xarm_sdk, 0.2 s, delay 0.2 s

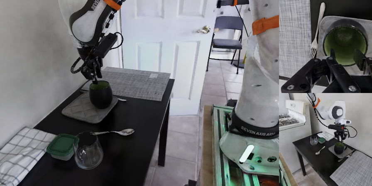R 582 -114 149, -2 -20 -98, -2 98 -20, 40. Camera 182 508 511, 27 -81 -52, -95 -31 -2
arm.set_servo_cartesian([582.2, -114.5, 148.6, -168.3, -1.6, -179.1])
arm.set_gripper_position(381)

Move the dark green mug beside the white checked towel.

arm.set_servo_cartesian([580.7, -140.6, 156.0, -168.4, -0.1, -178.4])
arm.set_gripper_position(387)
